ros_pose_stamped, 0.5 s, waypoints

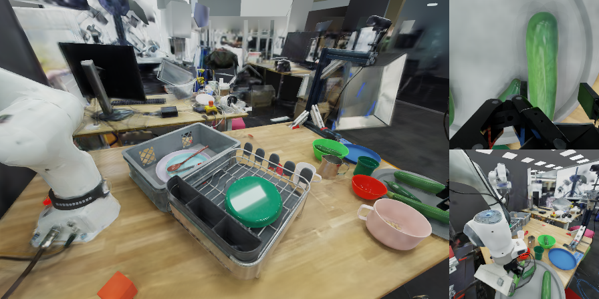R 364 -209 81, 13 8 -99, -51 86 0, 58. Camera 193 573 520, 80 -25 -55, -28 -96 2
pose: {position: {x: 0.3643, y: -0.2088, z: 0.0805}, orientation: {x: -0.264, y: 0.961, z: 0.023, w: 0.075}}
gripper: {position: 0.0584}

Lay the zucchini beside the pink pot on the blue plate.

pose: {position: {x: 0.3690, y: -0.2121, z: 0.0198}, orientation: {x: -0.299, y: 0.950, z: 0.026, w: 0.081}}
gripper: {position: 0.0587}
